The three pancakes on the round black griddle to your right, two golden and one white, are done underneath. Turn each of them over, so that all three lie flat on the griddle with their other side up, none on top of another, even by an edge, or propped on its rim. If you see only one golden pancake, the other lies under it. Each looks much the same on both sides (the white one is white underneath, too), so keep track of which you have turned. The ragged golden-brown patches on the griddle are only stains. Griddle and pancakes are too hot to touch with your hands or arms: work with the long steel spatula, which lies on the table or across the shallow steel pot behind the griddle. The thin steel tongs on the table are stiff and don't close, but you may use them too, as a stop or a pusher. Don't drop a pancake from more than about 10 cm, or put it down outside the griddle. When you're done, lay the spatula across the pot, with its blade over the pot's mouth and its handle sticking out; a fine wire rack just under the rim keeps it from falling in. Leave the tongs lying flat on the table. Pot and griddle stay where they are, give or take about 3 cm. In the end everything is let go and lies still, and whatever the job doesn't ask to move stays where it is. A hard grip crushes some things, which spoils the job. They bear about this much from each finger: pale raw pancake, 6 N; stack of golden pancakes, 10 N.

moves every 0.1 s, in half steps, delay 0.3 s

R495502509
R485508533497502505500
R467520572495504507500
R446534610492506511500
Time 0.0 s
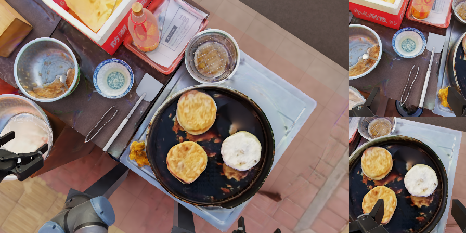C589 R548631185514587548595502469088 L406634236517588544594498466087

R420550640490508512500
R397568660486510514500
R369590674484510515500
R345614676482512513500
R322636669479514511500
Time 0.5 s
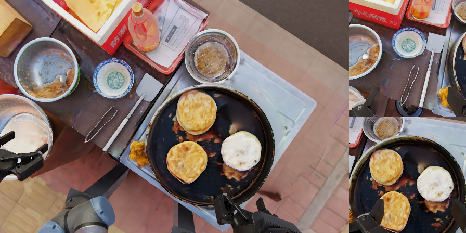C589 R537639205509590542593507464088 L406634236517588544594498466087

R305656654479516507500
R296672633481516505500
R292684607482514503500
R298688580484514500500
R312684555486514500500
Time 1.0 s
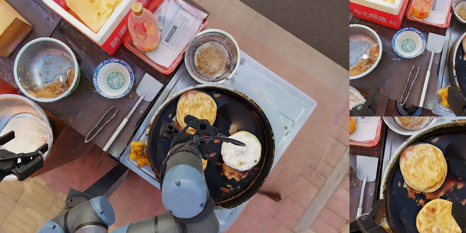C589 R496671245505597526588508452088 L406634236517588544594498466087

R333670532488514498500
R365646515490510498500
R397612504491508497500
R438570502496504499500
R470530501
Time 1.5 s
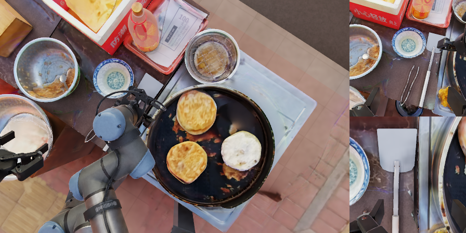C589 R459707256507599515582502443088 L406634236517588544594498466087

R490508502
hold
hold
hold
hold
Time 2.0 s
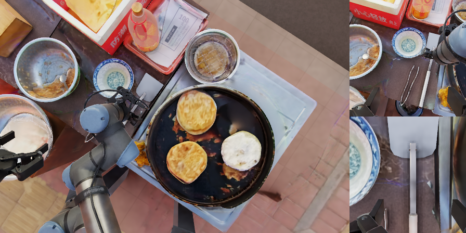C589 R448719257509599512581500441088 L406634236517588544594498466087

hold
R500512500500500500460
R500524500500500500460
R500534500500500500460
R500536500498500500460
R500532500498500500471
R502532498498500500482
R504530499
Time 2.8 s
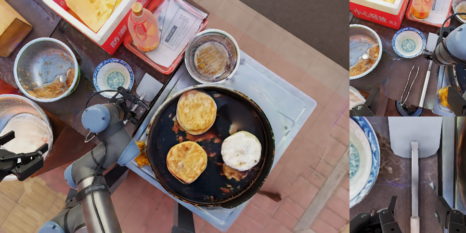C589 R447723257508599512581500441050 L406634236517588544594498466087

R504534497
R504534499
R504534499
R504534499
R504534499
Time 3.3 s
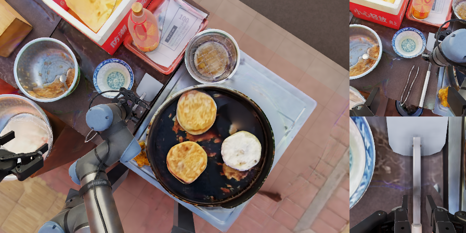C589 R447730257508599512581500441026 L406634236517588544594498466087

R504532499
R504520499500500500474
R504508497500500500474
R504502497500500500476
R504500499500500498488
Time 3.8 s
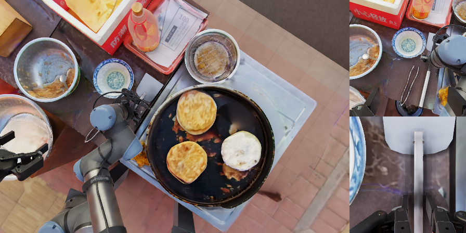C589 R447737257508599512581500441025 L406635236517588544594498466087

R504500499500500498488
R504500499500500498488
hold
hold
hold
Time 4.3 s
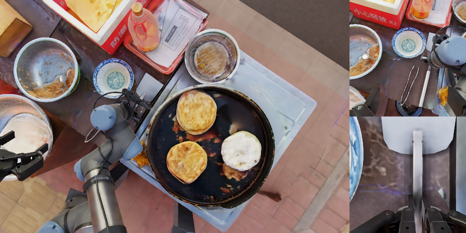C589 R447738257508599512581500441012 L406635236517588544594498466087

hold
R502476500
R502450500
R500408500
R498384502
R498370502
R498370502
R498380502
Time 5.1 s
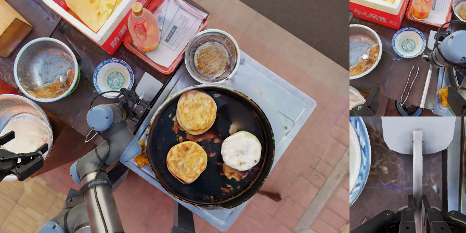C589 R448728257509599511581499441012 L406635236517588544594498466087

R498390502
R500432500
R500466500
R500496500
hold
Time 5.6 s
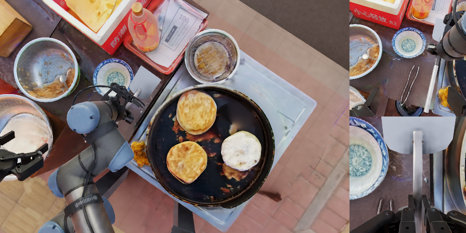C589 R447703257509599511581499441012 L406635236517588544594498466087

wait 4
R502496500500504502490
R506492501503510506490
R512486502504520510490
R521482503506532513490
R527476502507542517490
R533472501510550523490
R536466500508556527490
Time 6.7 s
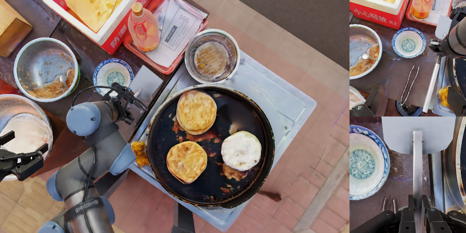C589 R449698257505599513574505433012 L406635236517588544594498466087

R540462500509562531490
R544458499507568533490
R548454499507570535490
R548452497506572538490
R549450492504570540490
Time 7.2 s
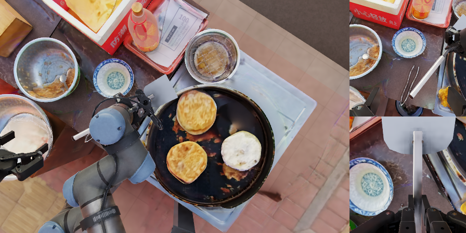C589 R456692257493598519541520411012 L406635236517588544594498466087

R549450490502570540490
R551448488502566540490
R547450487502562540490
R546452485500558540490
R542456485498552539490
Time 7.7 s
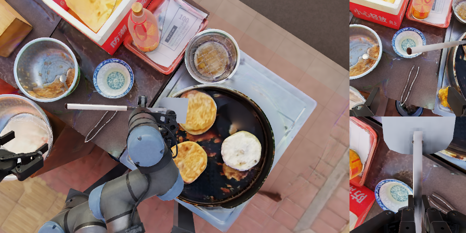C589 R467680256479593531481527406012 L406635236517588544594498466087

R538460486497546535490
R532466485498540529490
R526472486500532524490
R521480489499524518490
R513488494500514512490
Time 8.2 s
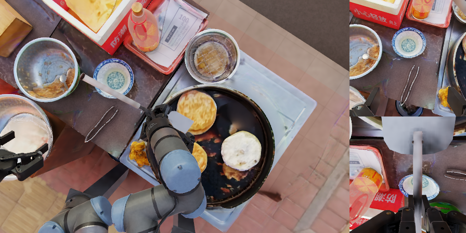C589 R476670253468585542438515423012 L406635236517588544594498466087

R506496497499506504490
hold
hold
hold
hold
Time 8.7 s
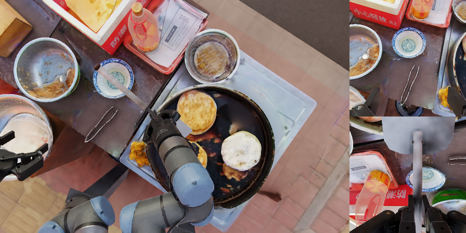C589 R479667251465581547426507433012 L406635236517588544594498466087

R504502501498502500490
R514510502496510501490
R533522503492520501490
R551538504488532502490
R569548503486542502490
R581558500484552500490
R595562498484558500490
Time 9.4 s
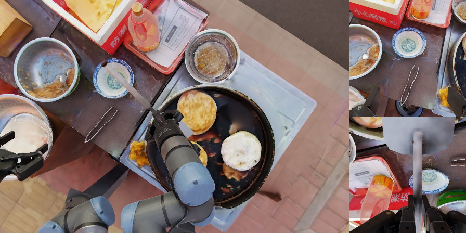C589 R483668252468582547422505438012 L406635236517588544594498466087

R604564494484564500490
R616568488484570500490
R621568481486574500490
R624568475488576500490
R625564469492578499490
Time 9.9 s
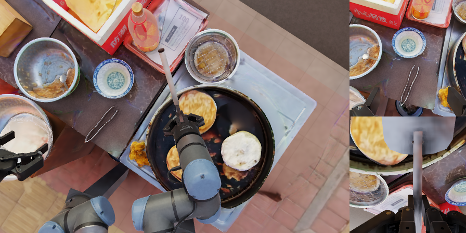C589 R502680252488588546403499476012 L406635236517588544594498466087

R624560465494578499490
R621554459497576496490
R617550456499572496490
R608544455503566493490
R599538456505562495490
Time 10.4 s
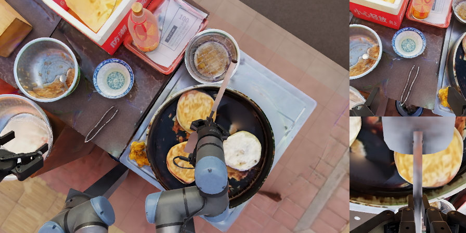C589 R530694246514591540406499535012 L406635236517588544594498466087

R587530458505554493490
R573524460505548495490
R559520465503538493490
R544516473503528495490
R528512484501516496490
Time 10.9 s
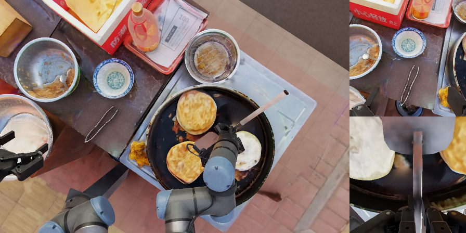C589 R552702236535589530434500575012 L406635236517588544594498466087

R513508492502508500490
R504504497
hold
hold
hold
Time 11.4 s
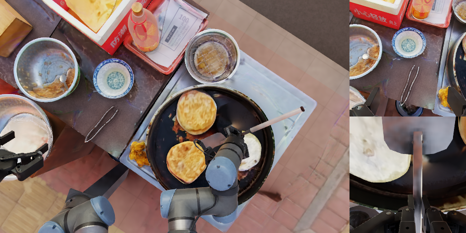C589 R560704232542587526448500585012 L406635236517588544594498466087

hold
R502514498500498498490
R502526498
R502534498
R498532498500500498490
R500532498499500496490
R498522498
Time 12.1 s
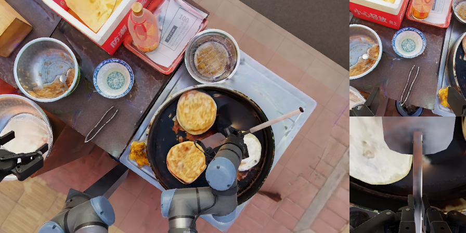C589 R560707232543587526447500585012 L406635236517588544594498466087

R489516496498498500490
R478512489497500505490
R471514484495500507490
R471512482495500507490
R473510484497498507490
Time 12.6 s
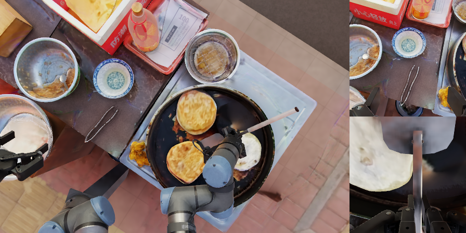C589 R559712231543586526447501585012 L406635236517588544594498466087

R474510486497500507490
R474510486497500507490
R471510484495500507490
R471510482495498507490
R473510484495500507490
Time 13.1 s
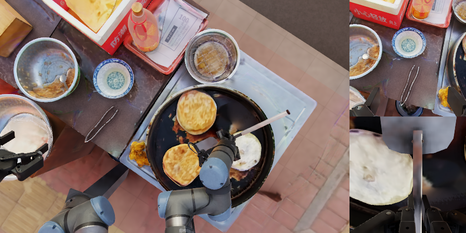C589 R553716227539589522447501585012 L406635236517588544594498466087

R473512484495500509490
R474512486495500509490
R471514484495500509490
R471512484495500509490
R476510486497500507490
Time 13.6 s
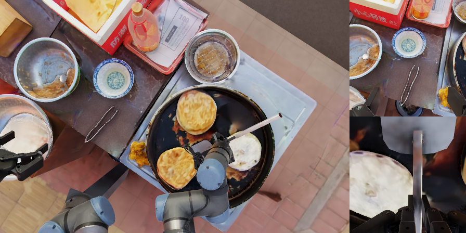C589 R548718224534592519447502585012 L406635236517588544594498466087

R476506486
R473502484498500502490
R469500483
R471500484499500504490
R480500489490498516490
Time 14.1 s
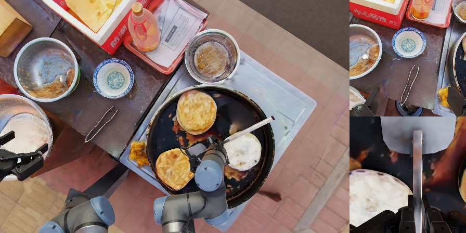C589 R543721220529594517447501585012 L406635236517588544594498466087

R489498496482500529490
R496496499478500538490
R496498499478500538490
R498498498477500536490
R498496500475500536490
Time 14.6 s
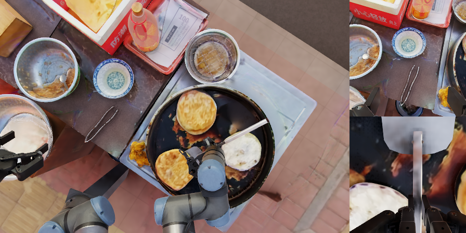C589 R538721217518598510447501585012 L406635236517588544594498466087

R498496498475500536490
R496496499476500538490
R496498499478500538490
R496496501478502538490
R498496500478500538490
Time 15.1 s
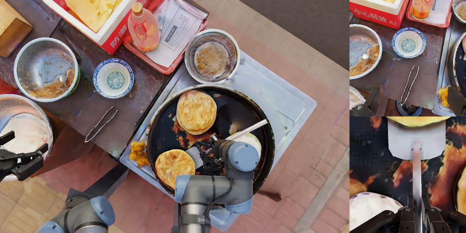C589 R538720217489599491447502585012 L406635236517588544594498466087

R498496500476502538490
R498496500476500538490
R498496500475500536490
R498496500477500536490
R498496498478500538490
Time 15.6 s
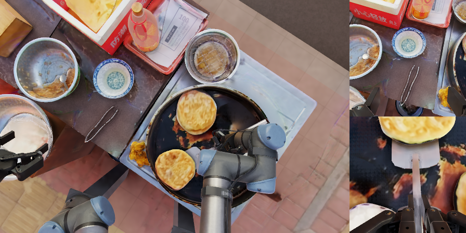C589 R537720217461588474447502585012 L406635236517588544594498466087

R496494499479502536490
R493492497479500536490
R485496492487500520490
R478502487493500509490
R471506482
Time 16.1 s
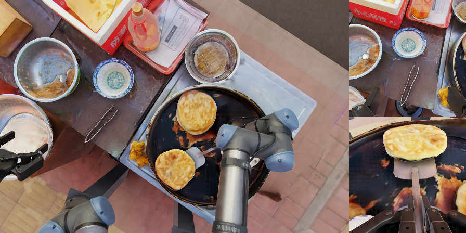C589 R536719216438568460446501584012 L406635236517588544594498466087

R469504483
R476502488
R476506488
R476508488499500504490
R471510484
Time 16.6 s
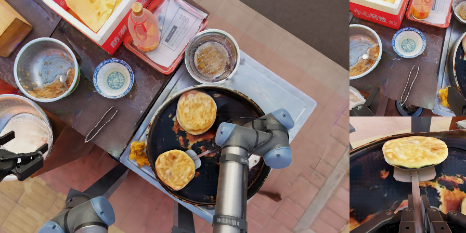C589 R532720213434562457447502585012 L406635236517588544594498466087

R472508486
R473510484498500502490
R493504497
R511500508499500504490
R523498517
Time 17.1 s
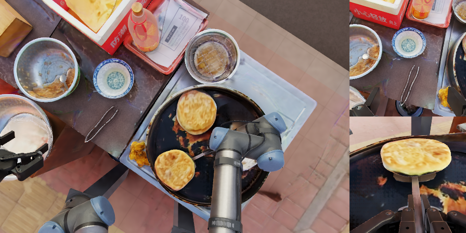C589 R526722210433560456447502585012 L406635236517588544594498466087

R523498515497500505490
R516498510
R516462510
R518426509
R514432510
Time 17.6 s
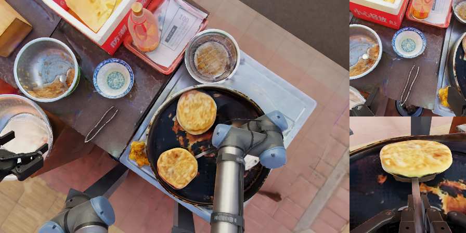C589 R529722212432558456447501585012 L406635236517588544594498466087

R507468505
hold
hold
R524496512502504500490
R585492539503514495490
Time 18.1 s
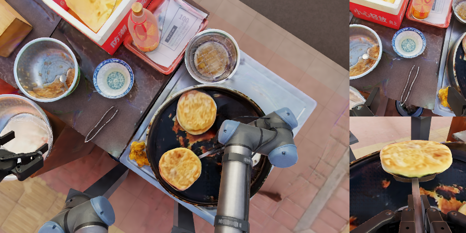C589 R531713213431557455447502585012 L406635236517588544594498466087

R664488564505526493490
R718488563504534489490
R721488543505534491490
R665492519503526491490
R580496506502512498490
R520500499
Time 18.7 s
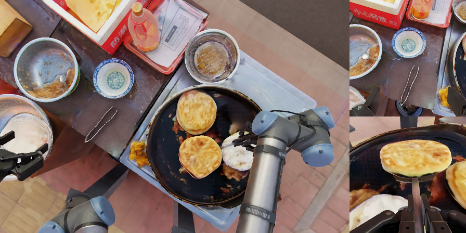C589 R560711223428562469461501592012 L406635236517588544594498466087

hold
hold
hold
R511496504503500491490
R522492509503500483490
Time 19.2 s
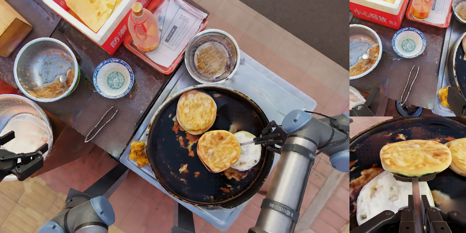C589 R576710224427564475468500595012 L406635236517588544594498466087

R528490512507502479490
R526488512507500479490
R526488510509500478490
R524488508507500481490
R504464501508500476490
R489442496512500470490
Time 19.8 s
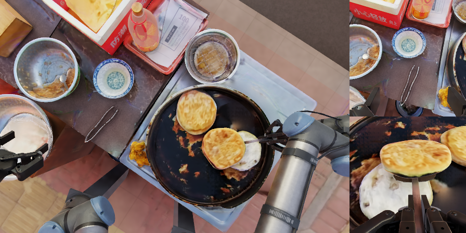C589 R581709227437574478468501595012 L406635236517588544594498466087

R487428494512500470490
R496436499508500476490
R502440502507500481490
R500438502507500481490
R507432503506500487490
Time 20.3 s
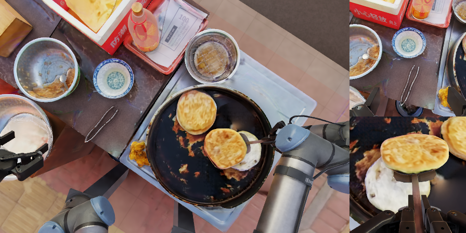C589 R581700226451586484469500595012 L406635236517588544594498466087

R513428504503500493490
R500436500
R485446492
R461456486
R451462483
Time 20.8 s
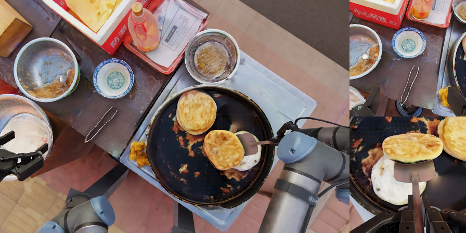C589 R583686227460591487469500595012 L406635236517588544594498466087

R455470483
R464476487
R470480490
R470482490
R470482488
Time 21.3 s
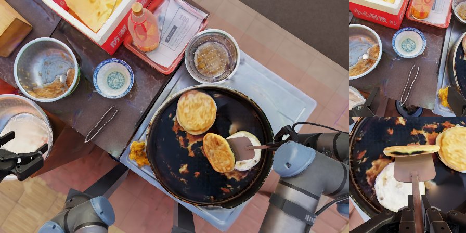C589 R575677223460591487469500595012 L406635236517588544594498466087

R470482488
R479486493
R479486493
R476486492
R470482488
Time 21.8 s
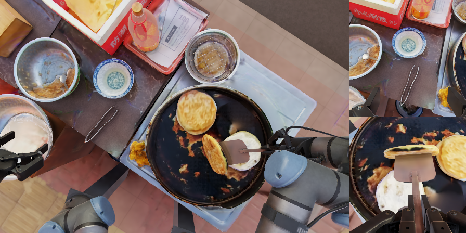C589 R569674221460591487469500595012 L406635236517588544594498466087

R470482490
R470482490
R470482490
R470490488
R470496488
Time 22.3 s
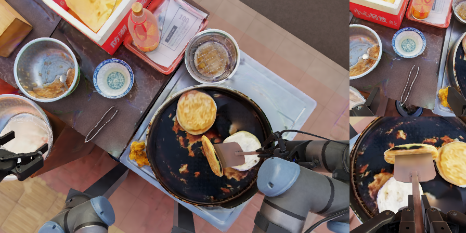C589 R563670220460591487469500595012 L406635236517588544594498466087

R468502489
R468502489
R466504489
R466502489
R472502492
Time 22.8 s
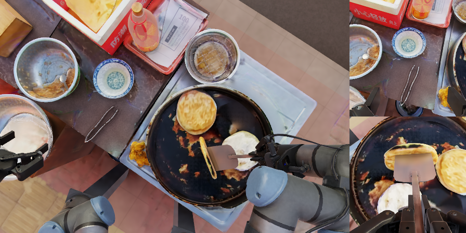C589 R557670217460591487469500595012 L406635236517588544594498466087

R472502492
R472506492
R468506491
R472506490
R474504492
